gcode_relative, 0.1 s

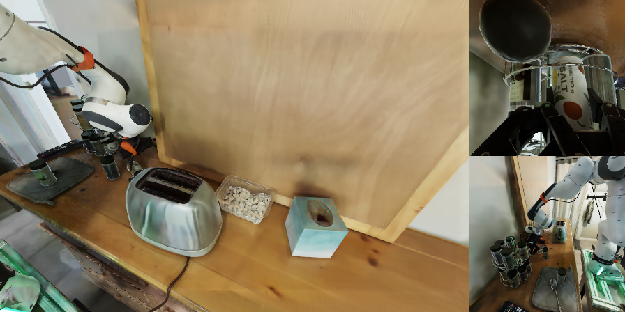R 510 221 85, 9 80 -59, -99 11 0, 41. Camera 107 -561 542, 74 34 -58, 46 -89 7

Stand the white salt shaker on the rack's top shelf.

G91 G1 X-0.2 Y-0.9 Z0.6 A2.3 B-0.3 C-0.1 S2.1
